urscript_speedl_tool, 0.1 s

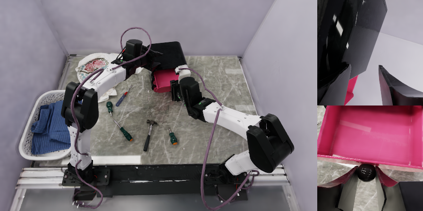R 95 702 499, -29 43 86, 95 0 32, 31. L 11 643 644, 50 46 74, 25 -89 38, 49. Camera 860, 2 86 50, 100 -2 0

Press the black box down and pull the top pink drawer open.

speedl(in_tool([-0.057, -0.018, -0.129, 0.00, 0.00, 0.00]), a=5) # right
rq_move(255) # right
speedl(in_tool([-0.003, 0.001, 0.002, 0.04, -0.01, -0.02]), a=5) # left
rq_move(101) # left
